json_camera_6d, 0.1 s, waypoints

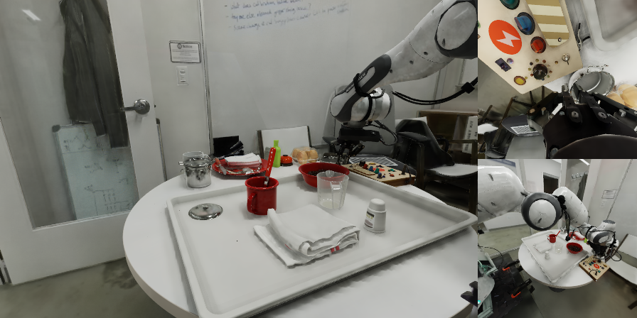R 433 8 995, 0 86 51, -98 -10 17, 17. Camera 319, -3 -96 -26
{"arm": {"position": [0.433, 0.008, 0.995], "rotation": [-0.191, 0.505, -0.842, -0.982, -0.095, 0.165], "gripper": 0.017}}

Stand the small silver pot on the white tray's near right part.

{"arm": {"position": [0.430, -0.044, 0.968], "rotation": [-0.192, 0.501, -0.844, -0.981, -0.098, 0.166], "gripper": 0.000}}
